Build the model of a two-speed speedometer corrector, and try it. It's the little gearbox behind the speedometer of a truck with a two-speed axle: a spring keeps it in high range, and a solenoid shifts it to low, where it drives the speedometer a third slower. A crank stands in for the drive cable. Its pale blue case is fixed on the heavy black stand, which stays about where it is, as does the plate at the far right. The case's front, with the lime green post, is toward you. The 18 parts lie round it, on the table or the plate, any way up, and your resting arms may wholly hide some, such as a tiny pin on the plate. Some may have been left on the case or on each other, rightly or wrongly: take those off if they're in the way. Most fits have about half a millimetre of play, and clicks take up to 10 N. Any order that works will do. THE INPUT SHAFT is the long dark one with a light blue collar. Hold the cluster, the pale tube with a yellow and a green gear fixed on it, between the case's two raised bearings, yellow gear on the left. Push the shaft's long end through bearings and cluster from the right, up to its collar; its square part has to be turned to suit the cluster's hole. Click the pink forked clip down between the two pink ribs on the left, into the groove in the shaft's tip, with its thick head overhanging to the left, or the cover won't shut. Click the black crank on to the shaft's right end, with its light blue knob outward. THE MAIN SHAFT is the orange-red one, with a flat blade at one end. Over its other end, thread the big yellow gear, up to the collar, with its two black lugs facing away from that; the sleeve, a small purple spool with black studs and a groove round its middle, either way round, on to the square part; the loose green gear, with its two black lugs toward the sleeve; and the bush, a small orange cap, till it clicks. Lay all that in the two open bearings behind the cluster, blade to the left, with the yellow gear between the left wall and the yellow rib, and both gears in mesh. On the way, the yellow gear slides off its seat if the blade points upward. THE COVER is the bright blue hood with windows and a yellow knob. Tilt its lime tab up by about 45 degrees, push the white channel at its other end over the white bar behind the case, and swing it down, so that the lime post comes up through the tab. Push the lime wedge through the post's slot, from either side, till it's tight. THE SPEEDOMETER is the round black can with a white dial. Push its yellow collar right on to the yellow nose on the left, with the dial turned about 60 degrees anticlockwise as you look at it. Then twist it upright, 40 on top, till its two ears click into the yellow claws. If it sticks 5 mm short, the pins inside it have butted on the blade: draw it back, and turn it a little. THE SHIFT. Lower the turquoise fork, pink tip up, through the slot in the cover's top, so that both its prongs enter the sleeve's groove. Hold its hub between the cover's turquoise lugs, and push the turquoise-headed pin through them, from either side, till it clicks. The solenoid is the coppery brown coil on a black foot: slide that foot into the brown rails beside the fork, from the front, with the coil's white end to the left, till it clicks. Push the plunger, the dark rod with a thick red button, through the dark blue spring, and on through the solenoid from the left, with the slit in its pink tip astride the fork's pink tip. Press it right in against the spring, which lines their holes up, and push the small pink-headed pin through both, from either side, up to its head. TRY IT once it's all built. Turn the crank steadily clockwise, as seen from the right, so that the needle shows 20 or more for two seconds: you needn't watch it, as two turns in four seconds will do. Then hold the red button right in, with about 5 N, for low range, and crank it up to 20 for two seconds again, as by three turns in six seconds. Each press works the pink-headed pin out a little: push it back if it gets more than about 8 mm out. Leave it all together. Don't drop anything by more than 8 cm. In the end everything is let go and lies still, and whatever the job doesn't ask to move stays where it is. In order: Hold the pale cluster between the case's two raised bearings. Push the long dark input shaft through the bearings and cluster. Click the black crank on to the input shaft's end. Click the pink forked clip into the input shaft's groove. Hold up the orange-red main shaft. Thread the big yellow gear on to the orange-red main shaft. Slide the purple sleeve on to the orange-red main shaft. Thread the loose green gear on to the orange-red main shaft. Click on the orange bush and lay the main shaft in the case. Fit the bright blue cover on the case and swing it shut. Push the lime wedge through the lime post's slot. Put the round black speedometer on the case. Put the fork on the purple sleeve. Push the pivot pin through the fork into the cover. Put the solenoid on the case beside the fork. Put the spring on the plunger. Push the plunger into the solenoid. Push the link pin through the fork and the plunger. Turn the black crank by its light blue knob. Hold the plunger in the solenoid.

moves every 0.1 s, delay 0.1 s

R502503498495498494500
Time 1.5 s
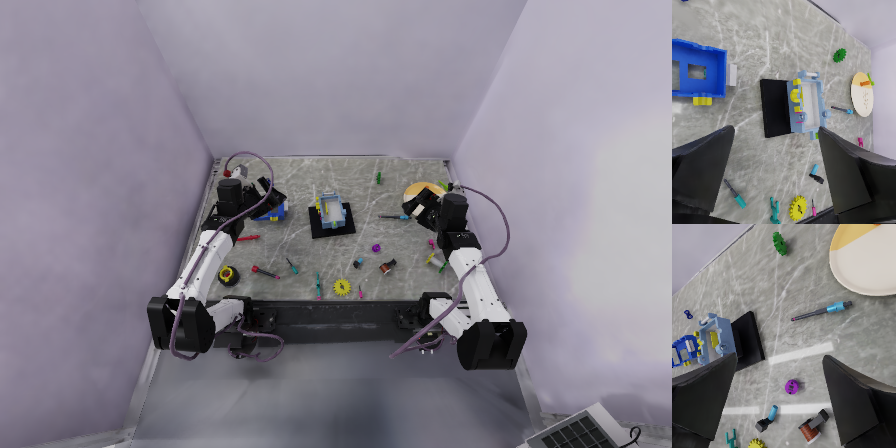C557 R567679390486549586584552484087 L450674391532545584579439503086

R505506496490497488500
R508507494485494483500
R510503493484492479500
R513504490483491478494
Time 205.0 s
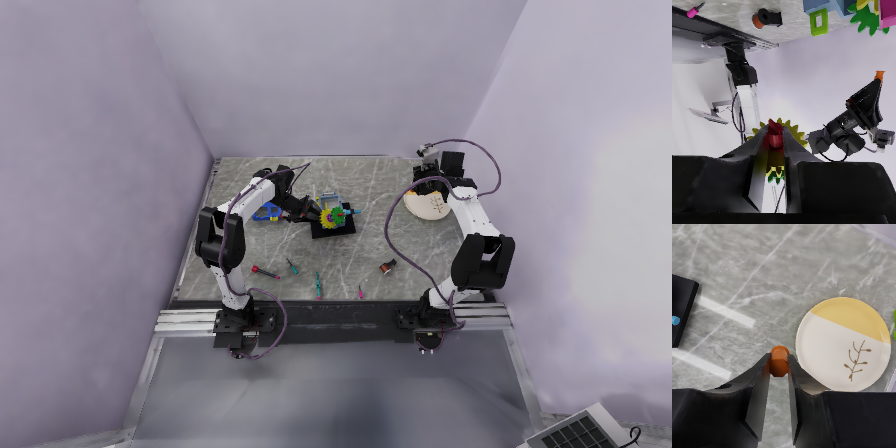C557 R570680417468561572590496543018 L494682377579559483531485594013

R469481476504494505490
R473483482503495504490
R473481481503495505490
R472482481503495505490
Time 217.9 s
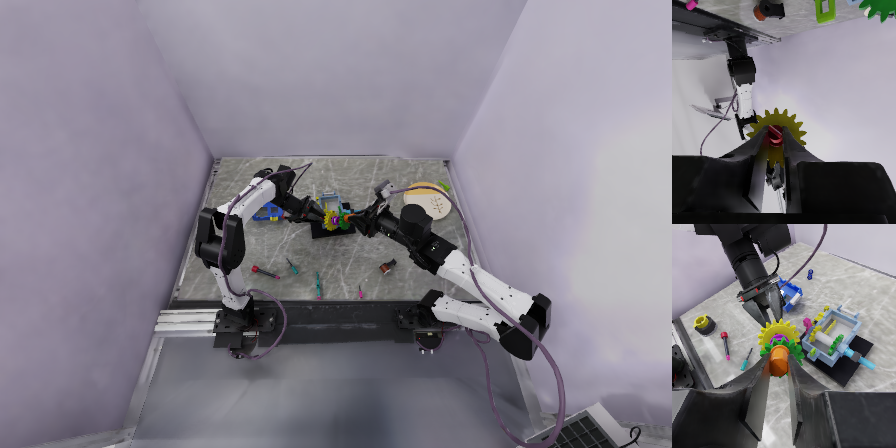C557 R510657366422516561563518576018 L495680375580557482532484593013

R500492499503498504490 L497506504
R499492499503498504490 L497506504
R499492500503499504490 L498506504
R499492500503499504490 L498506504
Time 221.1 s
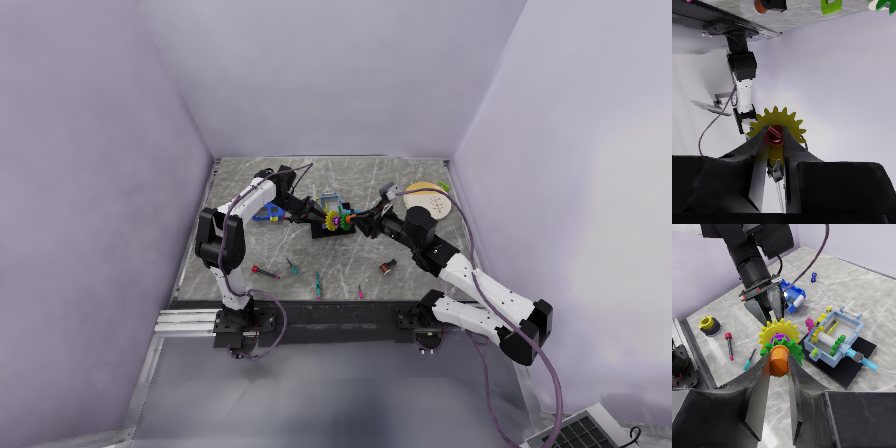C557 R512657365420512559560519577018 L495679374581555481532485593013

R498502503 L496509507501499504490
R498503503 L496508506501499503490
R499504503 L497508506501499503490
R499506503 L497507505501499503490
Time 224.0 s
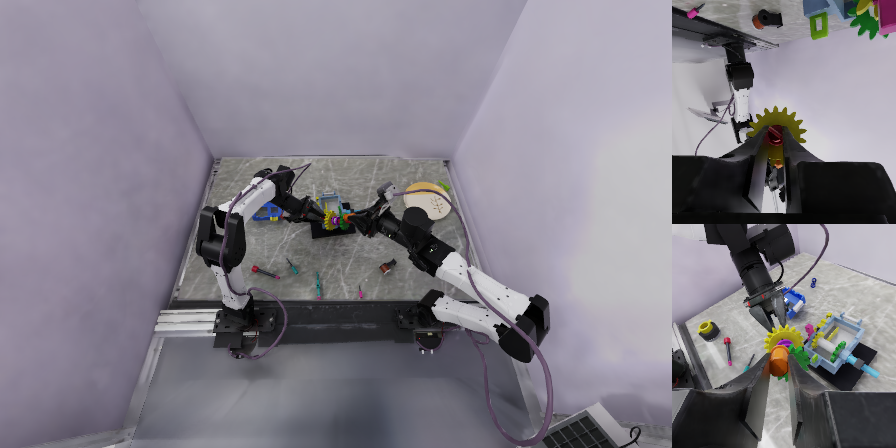C557 R510657367420510560560519578018 L494682377579558483531486594013

R500503500 L499498500
R500503500 L499498501
R500503500 L499498501
R500503500 L499498501
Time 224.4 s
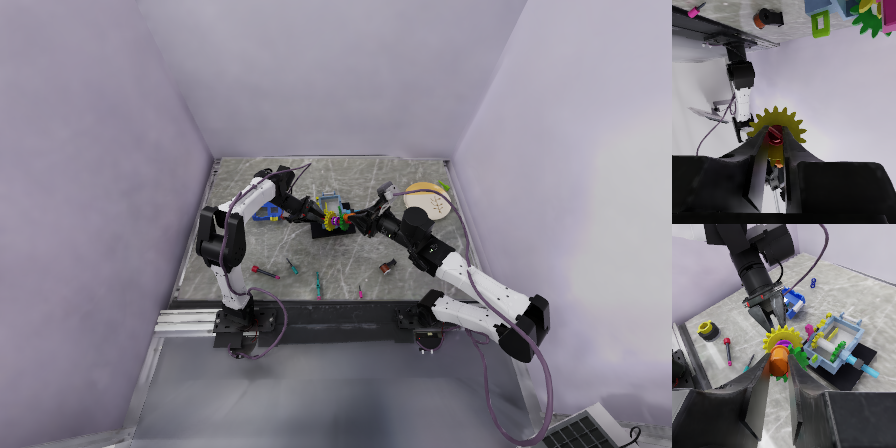C557 R510657367420510560560519577018 L494682376579558482531485594013

R500503500 L500498501
R500503500 L500498501
L500498501
hold
hold
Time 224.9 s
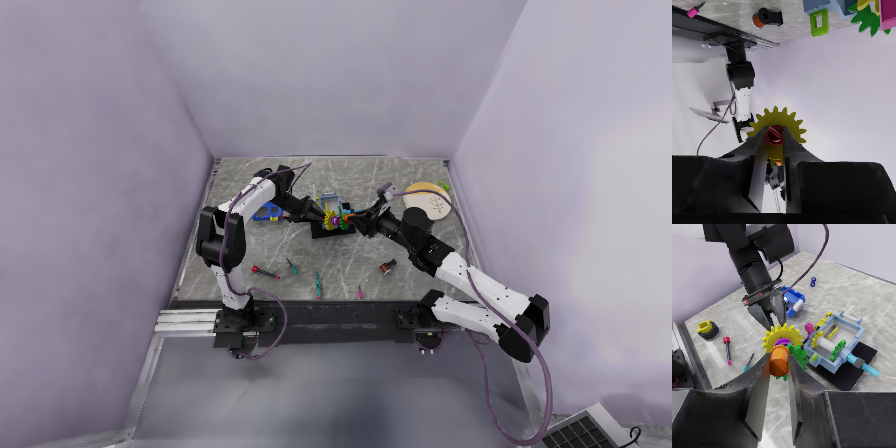C557 R510658367420510560560519577018 L494682377580558483531485594013

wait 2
R505498498501499503490
R510497497502499506490
R514495494503499509490
R516488491505498511490
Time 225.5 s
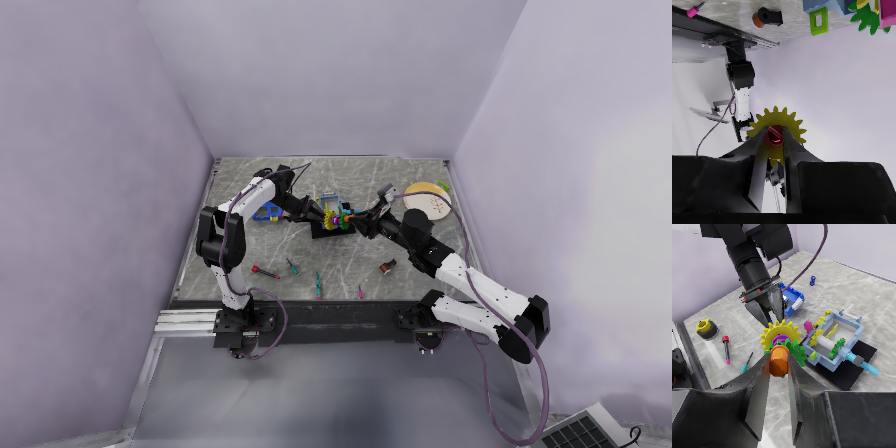C557 R512660367421508560561520577018 L494682377580558483531485594013

R513490491505497513490
R510496493505496513490
R507502494504495513490
R505502495504495512490
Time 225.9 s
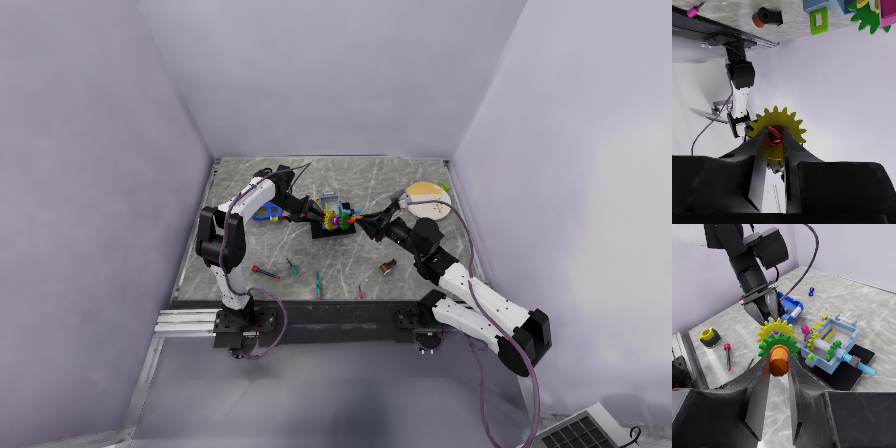C557 R517662366421498561559523578018 L494682377580558483531485594013

R503495494505495511490
R502490494506496510490
R502489494506496510490
R503493495505496509490
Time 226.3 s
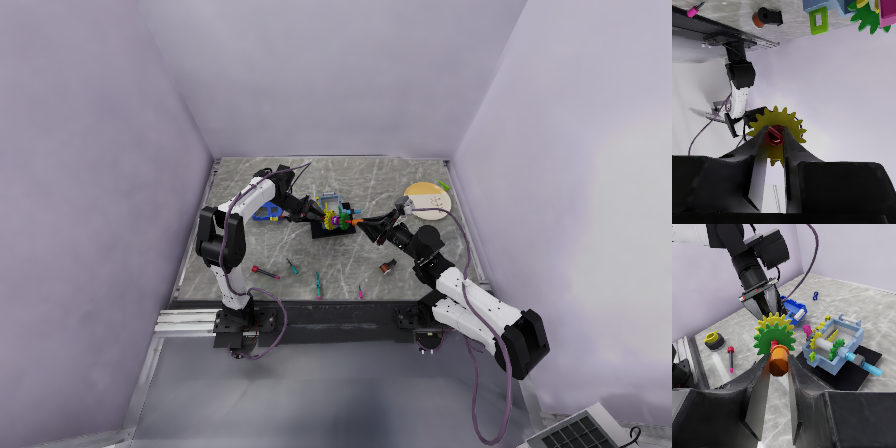C557 R518663366420490559555525579018 L494682377580558483531485594013

R503496496504497508490
R499496497503497506490
R495495497502497504490
R496494497501497503490
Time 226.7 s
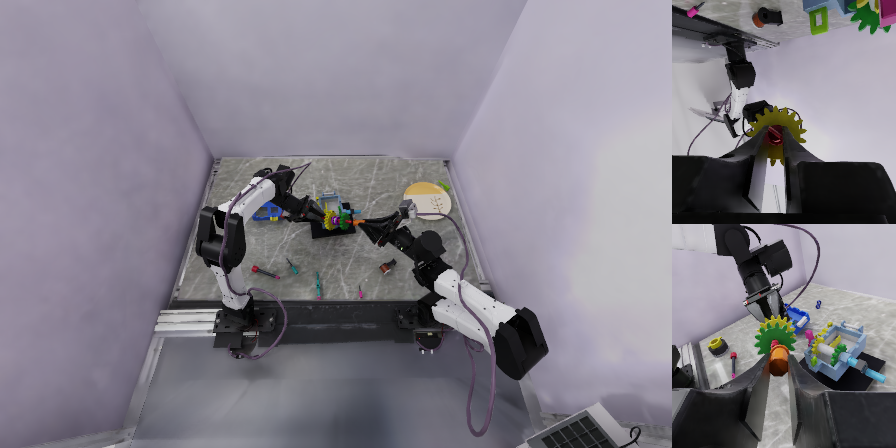C557 R519663366420484558553526581018 L494682377580558483531485594013

R497496497
R498497497
R498498497
R498500498
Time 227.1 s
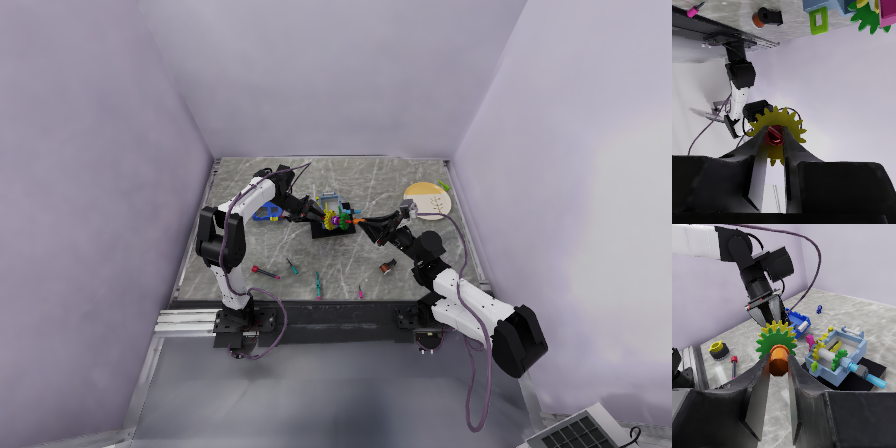C557 R519662366420482557553525581018 L494682377580558483531485594013

R498501498
R498501498
R499500498
hold
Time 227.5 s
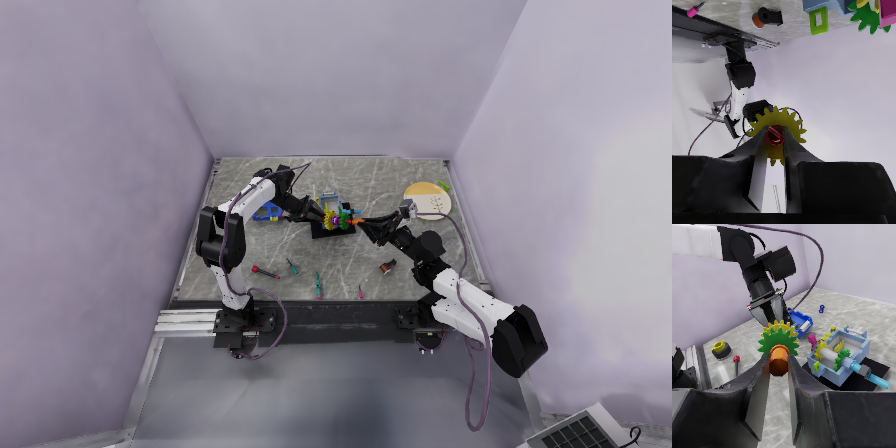C557 R518662365419483556551526582018 L494682377580558483531485594013

hold
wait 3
R498501500
R495502500
R495502501
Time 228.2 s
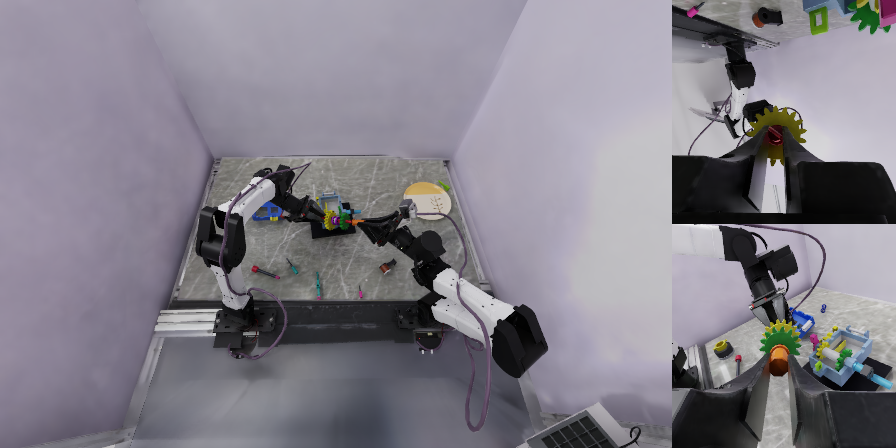C557 R518663365419483555550527582018 L494682377580558483531485594013

R497502501
R500500504
R501498503
R501498503
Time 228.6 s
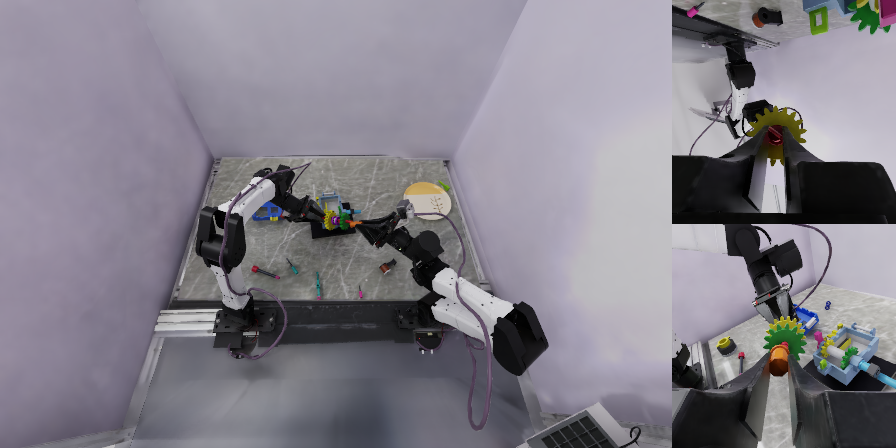C557 R517664364418484554549527583018 L494682377580558483531485594013

R501498503
R501498503
R501499502
hold
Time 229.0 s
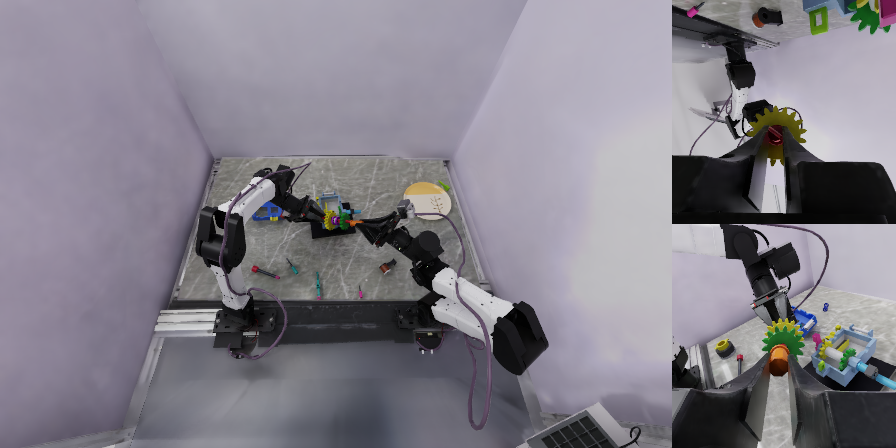C557 R517663365419483556550527582018 L494682377580558483531485594013

hold
hold
hold
hold
R501501501
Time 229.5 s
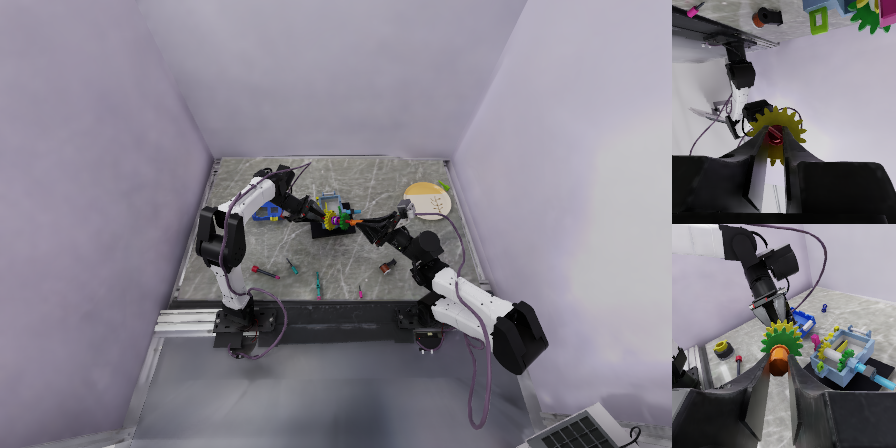C557 R517663365419483556551527582018 L494682377580558483531485594013

R502500502
R502500502
hold
hold
hold
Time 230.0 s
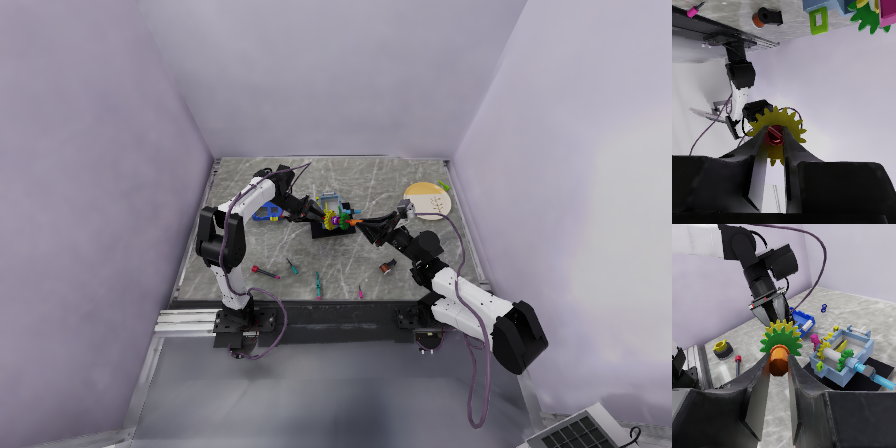C557 R517663365419483556551527582018 L494682377580558483531485594013

hold
hold
R499500499
hold
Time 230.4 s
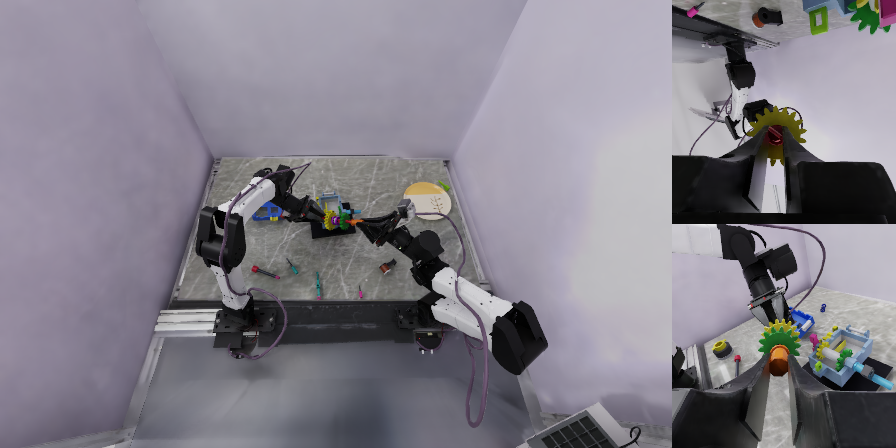C557 R517663365419483556551527582018 L494682377580558483531485594013

R498500500
R498500500500499501490
R498500500
R498500499
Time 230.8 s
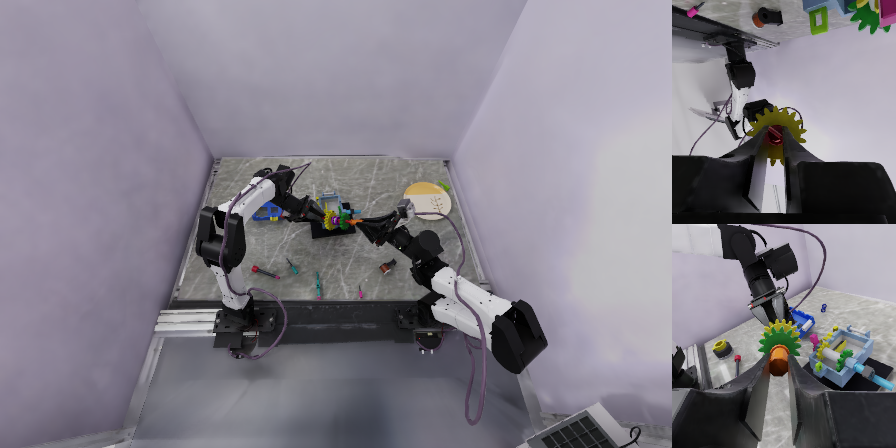C557 R517663366419483556551526582018 L494682377580558483531485594013

R498500499
R498501499
R498502499
R498502499
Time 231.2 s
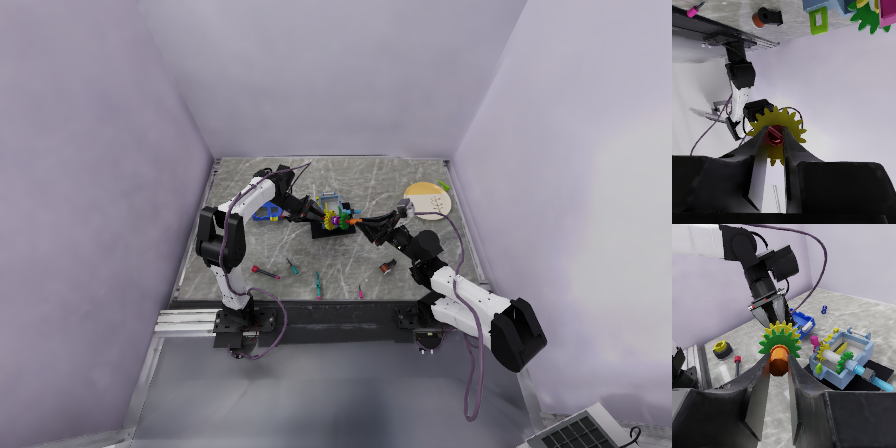C557 R517663366419482555550526582018 L494682377580558483531485594013

R498502499
R498501499
R499502500
hold
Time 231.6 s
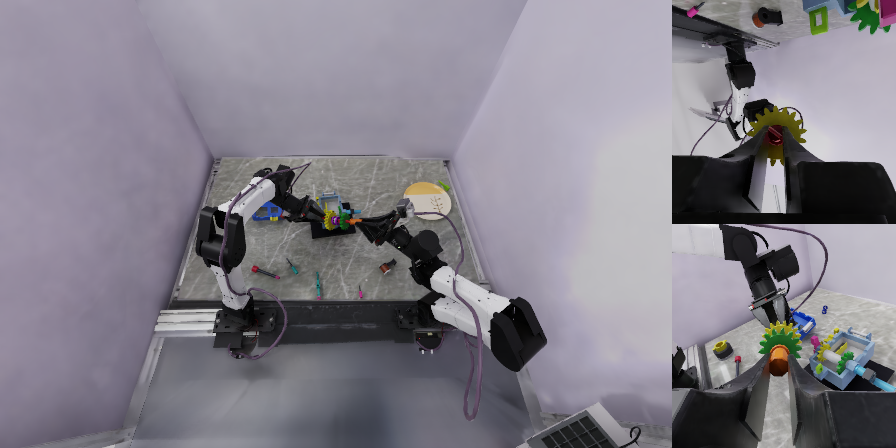C557 R516663366418482555550526583018 L494682377580558483531485594013

hold
hold
R499502500
R498502501499501501490
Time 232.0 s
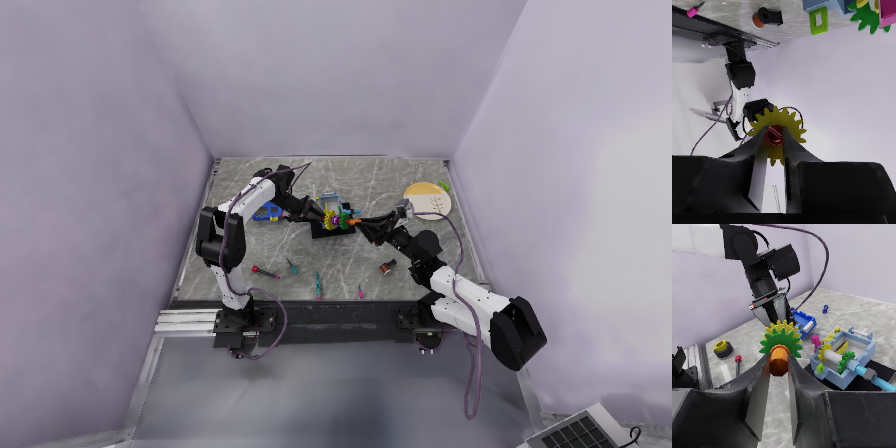C557 R516663365418482555550526583018 L494682377580558483531485594013

R496503503
R494504504
R494504503
R494503503
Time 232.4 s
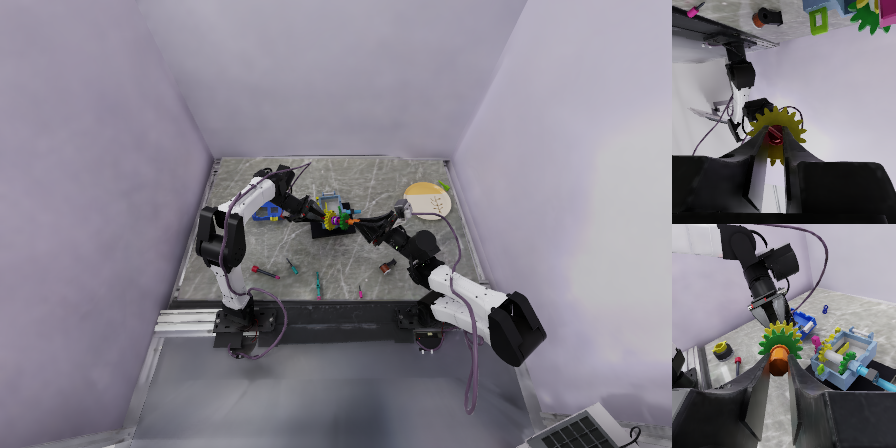C557 R515664367419482556550527582018 L494682377579558483531485594013

R493504502
R493504502 L501500498
R495503501 L502499498
R497501500 L502499498
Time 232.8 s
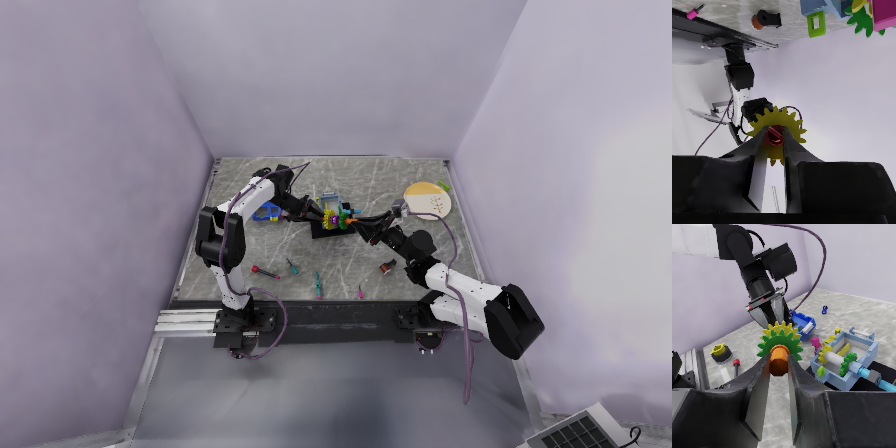C557 R513665367420481556551528582018 L493682377579559484531485594013

R498501499 L502499498
R498501499 L502499498
R498501499 L502499498
R498501499 L501499499
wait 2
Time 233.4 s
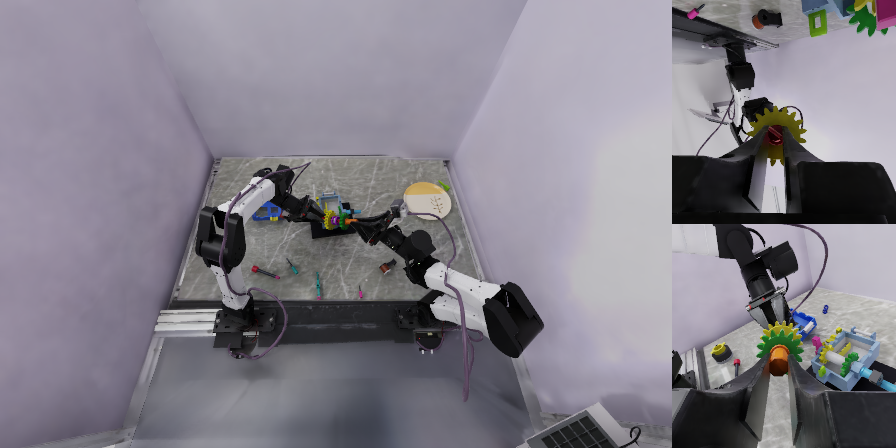C557 R513666367419482556551528582018 L494682377579559483531485594013

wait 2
R499499501
R498500501
R498510502497500497490 L503494498499501497490
R497521502494500494490 L506490495499502495490
R497522502493499494490 L509485492499503493490
R496524501492499493490 L511480490498504490490
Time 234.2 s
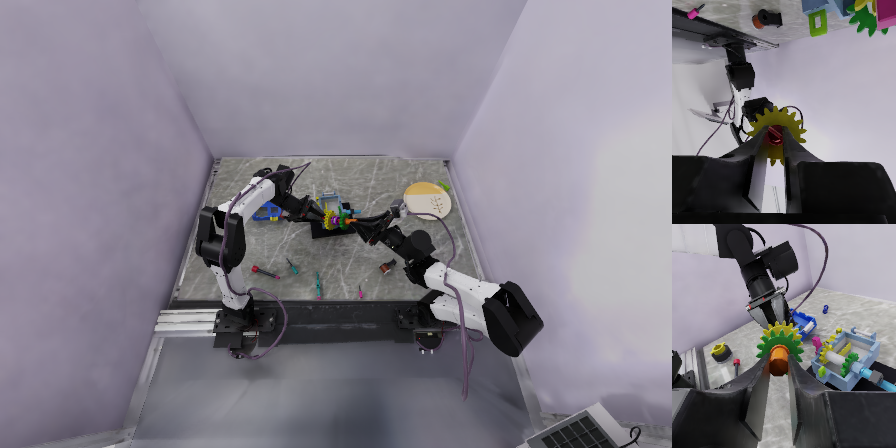C557 R513666367419482556551528582018 L494682377579559483531485594013

R498531502490500492490 L511480490498504491490
R499537503488501490490 L511481490498503491490
R496536499488498491490 L511481490498503491490
R494534495489496491490 L511480490498503491490
R495524496492497494490 L509484492499503492490
R496518497494497495490 L508486493499503493490
R497514498495498496490 L506488494499502494490
R497512498496498497490 L505490495499502495490
R497511499496498497490 L505490496499501495490
R497509500496499497490 L504493497499501496490
R497506500497499498490 L503495498500501497490
R498503500498499499490 L501497499500500498490
R498500500499499500490 L500499500500500499490
R498499501 L499500500
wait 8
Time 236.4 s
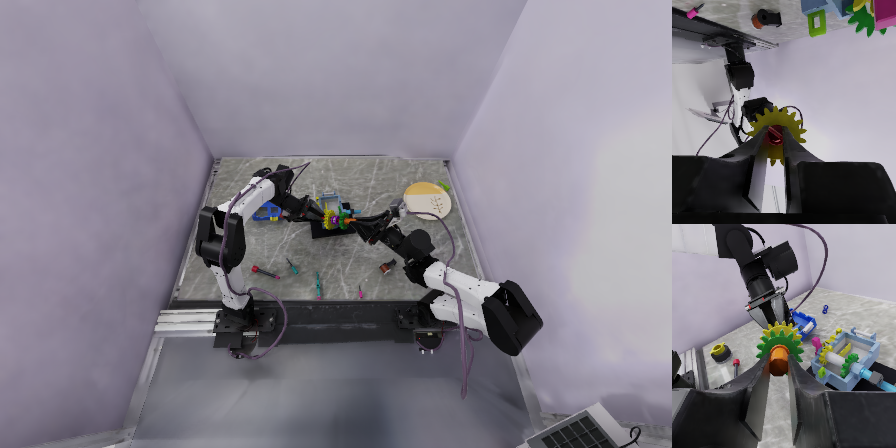C557 R512665368419482556551528582018 L493682377580558484531485594013

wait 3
R502496500502501501490 L497506500500499503490
R504491502503502502490 L494512502500499506490
R504491501503502502490 L494511502500499506521
R503491501503502502490 L494511502499499506521
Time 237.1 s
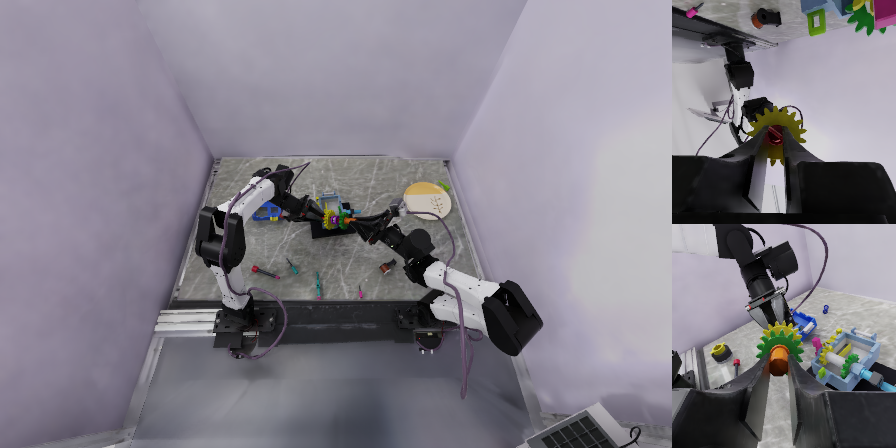C557 R512665368419482556550528582018 L493682377580558484531485594014

R502491500503502502490 L494511502500499505519
R504488501504503503490 L494512503500499506500
R505486502505503504490 L494513503501498507500
R505485502505503504490 L494513503501498507500
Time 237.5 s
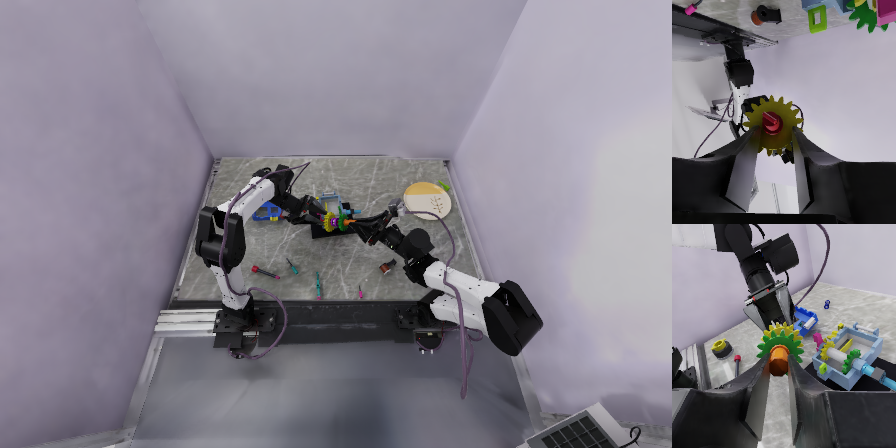C557 R512667367418484555550528582018 L493681377580557483531485594033

R504486502505503504490 L494513503500498506500
R504486501505503504490 L485513506500499506500
R504486501505502504490 L476514510500499506500
R504489501504502503490 L469513512500499505500
R502492500503501502490 L465513515500499504500
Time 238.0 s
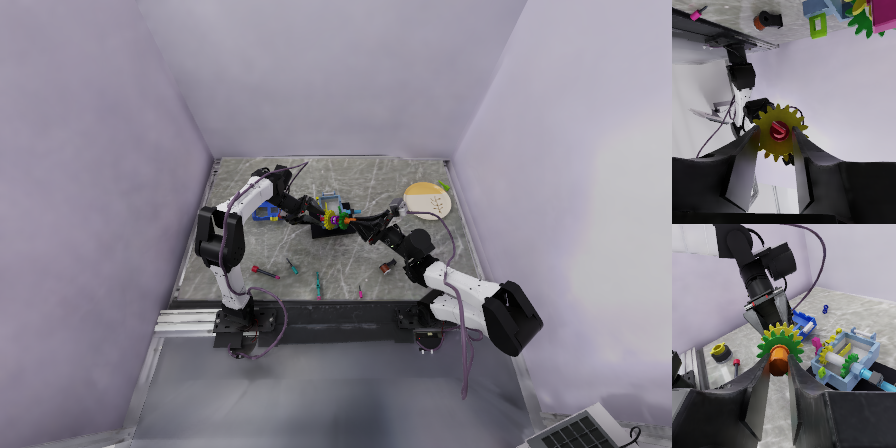C557 R513664368419480556550527582018 L489682378579559484530485594033

R500499503493499500490 L470511514503503505500
R500504508484498498490 L476509513507506506500
R500508512476496497490 L484505508512511507500
R499513513471495496490 L489502505517514508500
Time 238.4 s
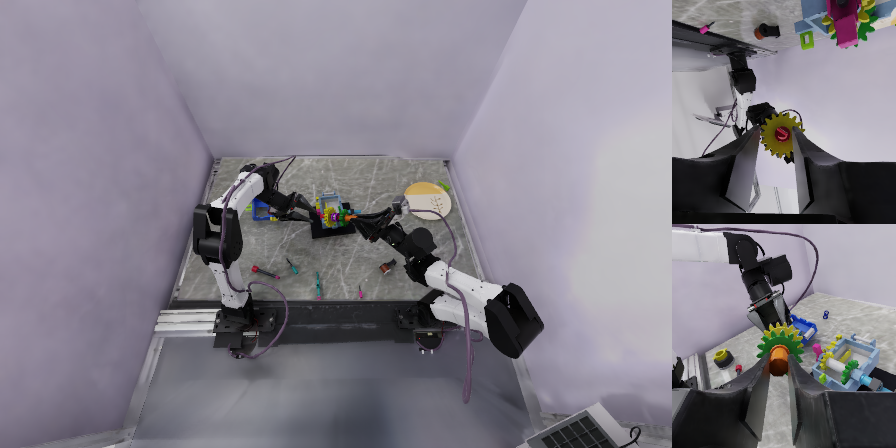C557 R513660370421481558551532580018 L482682381577562487533479592033

R497522512466494495490 L491501504520516508500
R495529510463492494490 L492503505521516509500
R494532511461493494490 L493505505522516509500
R495533511460493495490 L495506505522517510500
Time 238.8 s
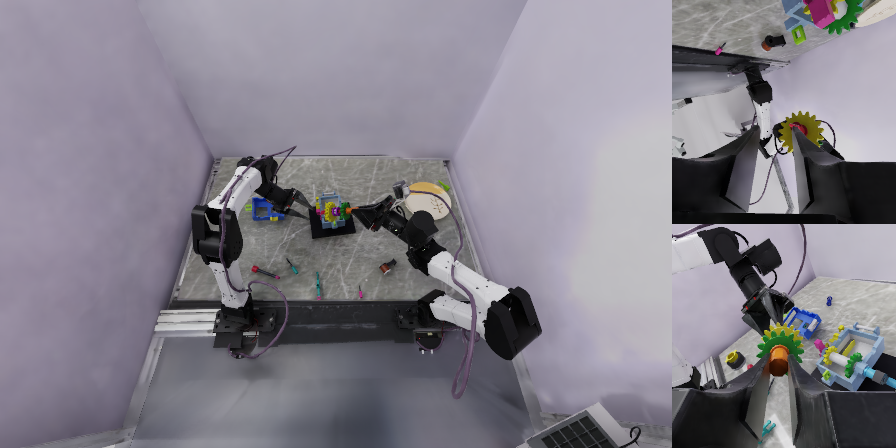C557 R513659376419498558550551570018 L480680382572569490547462580033

R495532511460494496490 L497506505523517510500
R496531510461495497490 L497504506525517510500
R497529510461496498490 L497504506525516509500
R498528509461496498490 L497503508527516509500
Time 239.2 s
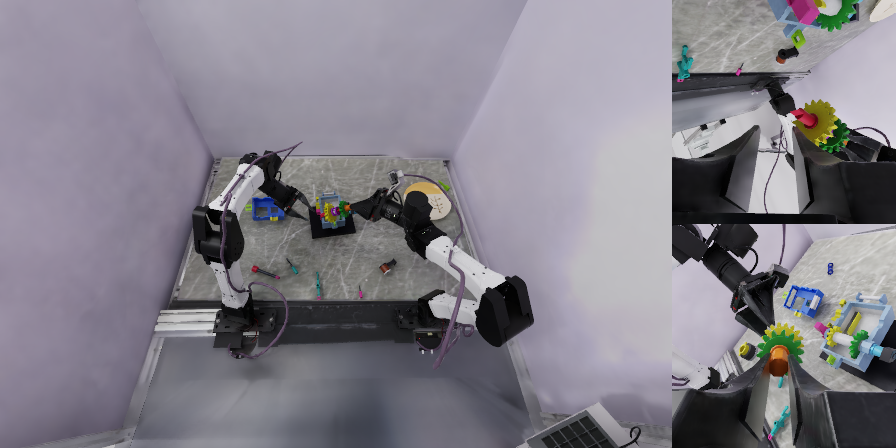C557 R512663383418516556550568553018 L480681380565575492562454564033

R498526509461497499490 L498500509529516508500
R498525509461497500490 L499499511531517508500
R498526507461498500490 L500501512532516508500
R499526506461499501490 L500505512531516508500
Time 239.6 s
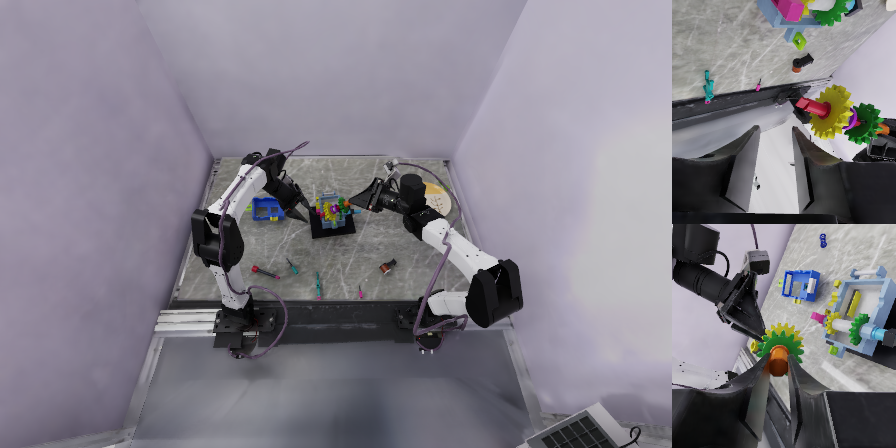C557 R512665389419529551551579535018 L480680380561579499572446544033

R499525506461499501490 L501509512530515508500
R499524505460500502490 L501511512530515509500
R499523505460500502490 L502513514530515509500
R500523504460501503490 L503512515531515508500
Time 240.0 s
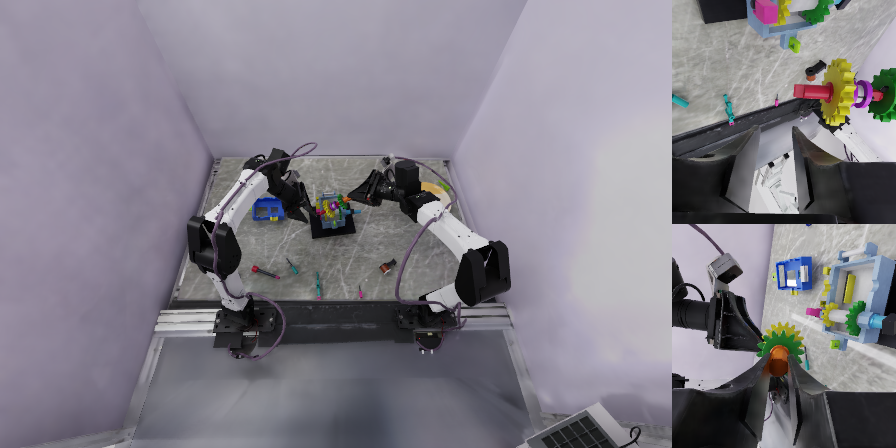C557 R511668396421542544551585511018 L482682379557582508580443519033

R500523503460502503490 L504512516531514508500
R500523502459502504490 L504511517532514508500
R500523500459503504490 L505511518532513507500
R499522499459503504490 L506511519533513507500
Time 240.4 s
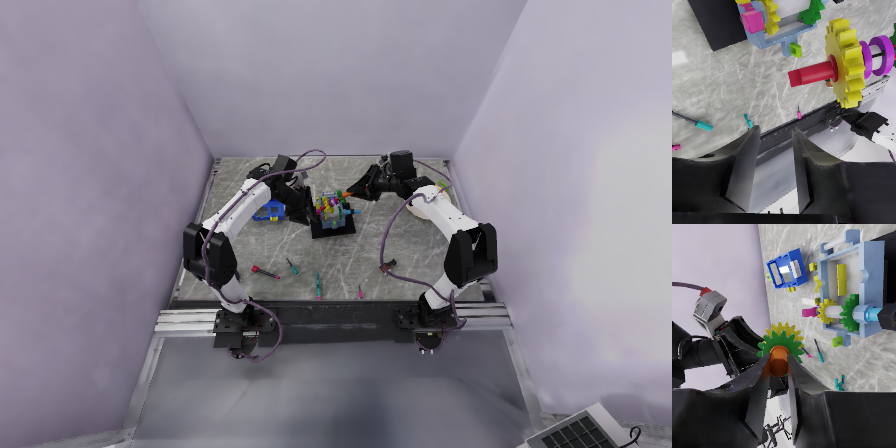C557 R511671403422551536550586485018 L483686378554582518584447493033

R500522498458503504490 L506512520533512507500
R499521497458504504490 L508512521534511507500
R500521497458505505490 L508511522535510507500
R500522495457505505490 L508511524535510506500
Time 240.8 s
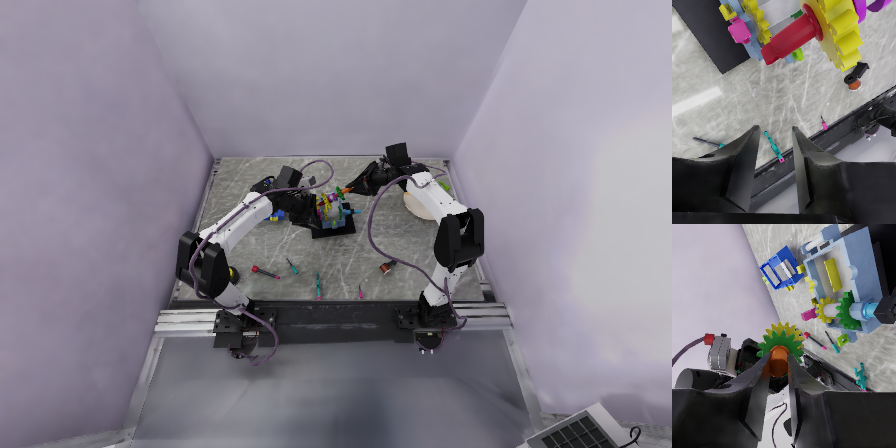C557 R510675409424559527547579460018 L485692376552580530585456470033

R500521494457506505490 L508510525536509506500
R500521494457506505490 L509509526536509506500
R500520492456507505490 L509510525536508506500
R500520490456507506490 L509508526537507505500
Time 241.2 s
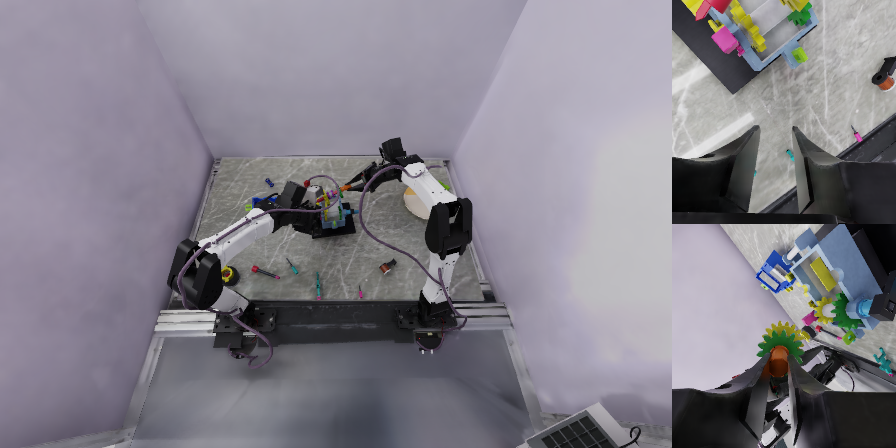C557 R510680414425564517542565437018 L486699376551575542582472450033

R500520490456508506490 L508508526538506505500
R500519489456509506490 L508507527538505504500
R500519488456509506490 L508497527531502502500
R500518488455510507490 L507488528524499499500
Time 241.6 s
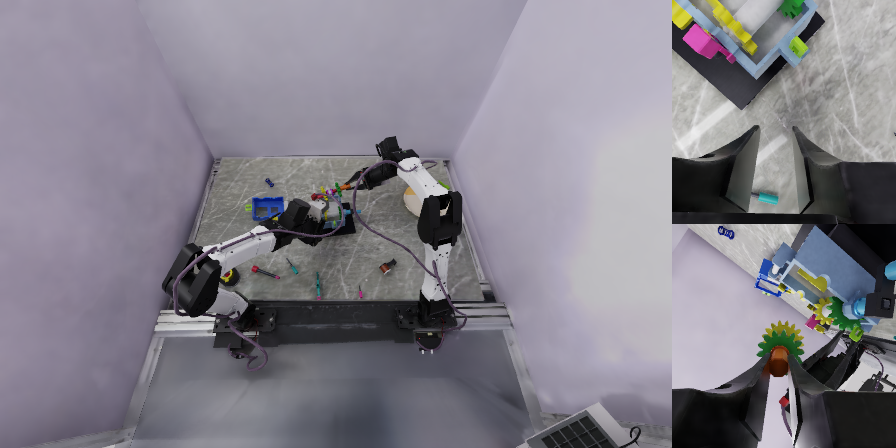C557 R510686418426567507534547418018 L487708375551568553577491437033

R500518487455510507490 L506480527518497497500
R500518486455510507490 L504483522513497497500
R500512484463508506490 L502488517510497498500
R500510482467506506490 L501490514508497498500
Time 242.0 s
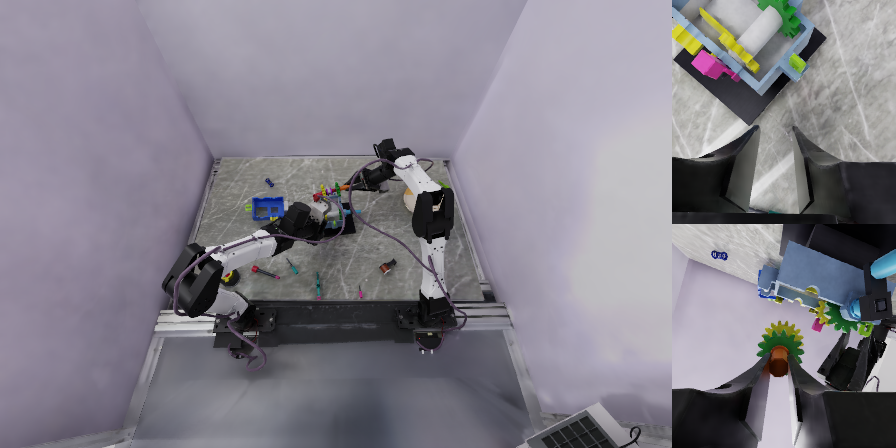C557 R510692420426567497524523406018 L488705380552562559577497436033

R500508481472504506490 L501492512507497498500
R499508483474504507490 L501494509505497498500
R500509483476503506490 L501497506503498499500
R500510483478502506490 L501499503
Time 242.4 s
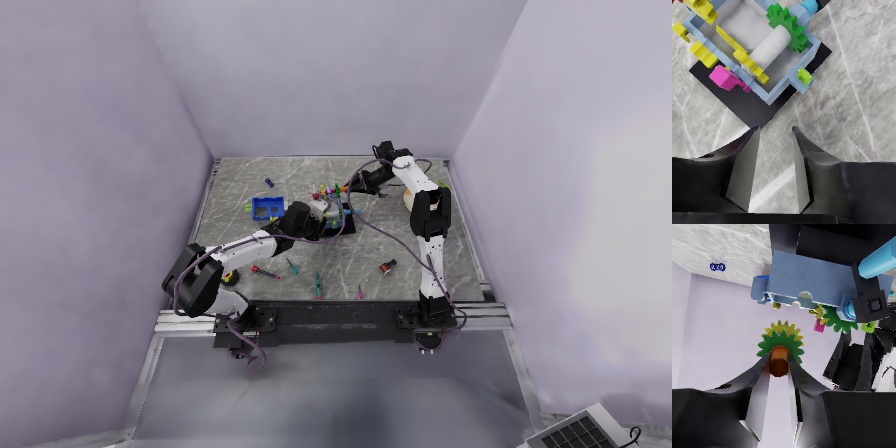C557 R510694420425566495521516403018 L488703383551557564579500438033

R500511482480501506490
R500512482481501506490 L501502498
R500511482481500506490 L501503498
R500510481482500506490 L500503498
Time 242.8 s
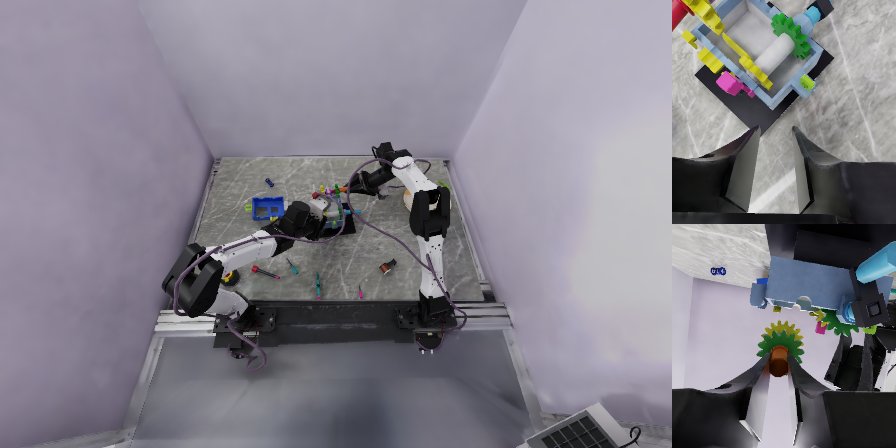C557 R510695420425566494520514403018 L488703383551556565579500439033

R501509482482500506490 L500503498
R501507482482500506490 L500503498
R501506481483500506490 L500503498
R500506481483500506490 L500503498
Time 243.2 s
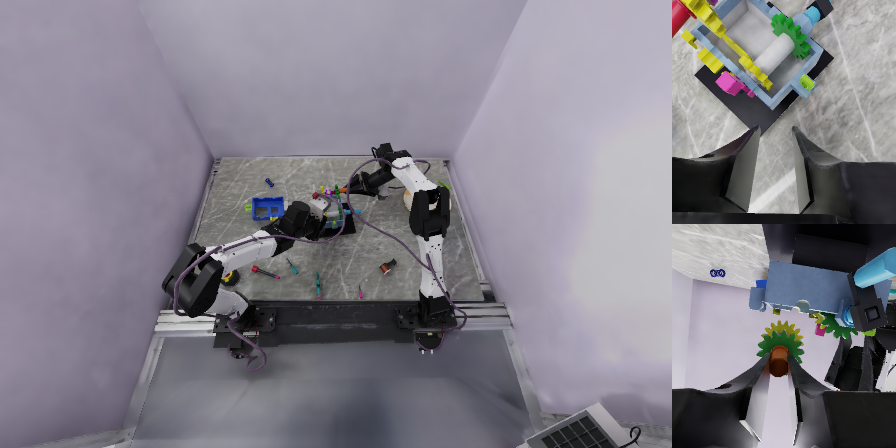C557 R510696420425566494520513403018 L488703383551556565579500438033

R500506482483500505490 L500503498
R500504485486500504490 L500503498
R499500487489500503490 L499503499
R499496490493500502490 L499503499
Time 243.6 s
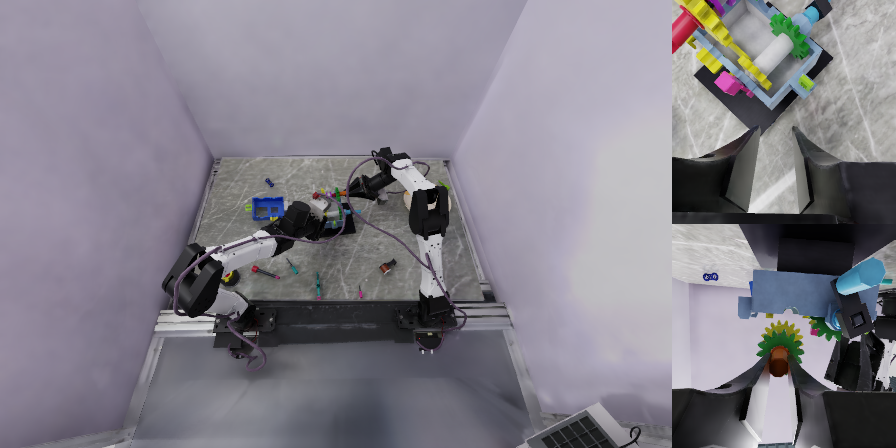C557 R510699417423562487519503402018 L488703383551557565579500438033

R500495494496500501490 L499502499
R500496497 L499502500
R500497499
R500497501
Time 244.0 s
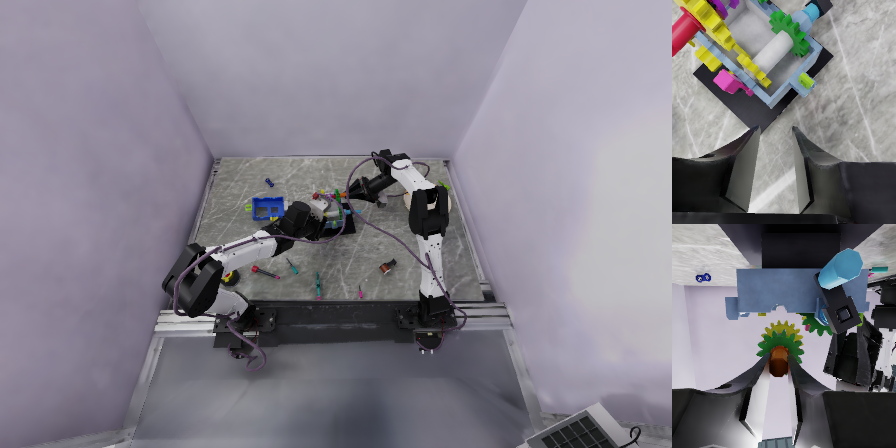C557 R510698415422561484519498402018 L488703383551557564579500438033

R500497501
R500497501
R500497501
R500498501
R500497501
R500497501
R500498501
R500498501
R500498501
R500498501
R500498501
R500498501
